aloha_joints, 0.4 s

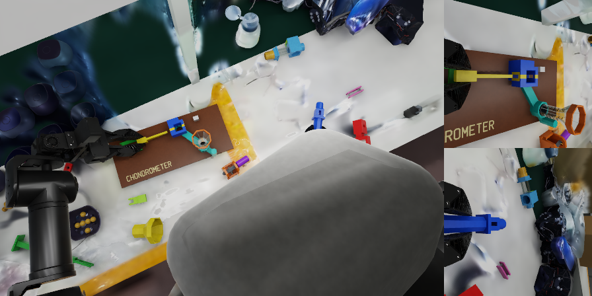R joints 38 -42 34 -123 -31 -16 -69, 259 -294 71, 77 -43 -48, -49 -87 1, 22. L joints -11 33 -11 -81 -11 -1 -81, 406 193 34, 0 -71 -70, -100 0 0, 16. Camera 145 34 873, 19 -7 -98, -34 -94 0
[-0.192, 0.578, -0.200, -1.415, -0.193, -0.010, -1.411, 0.17, 0.655, -0.726, 0.585, -2.152, -0.539, -0.276, -1.200, 0.24]

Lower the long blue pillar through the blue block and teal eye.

[-0.192, 0.578, -0.200, -1.415, -0.193, -0.010, -1.411, 0.00, 0.716, -0.843, 0.457, -2.153, -0.467, -0.260, -1.038, 0.00]
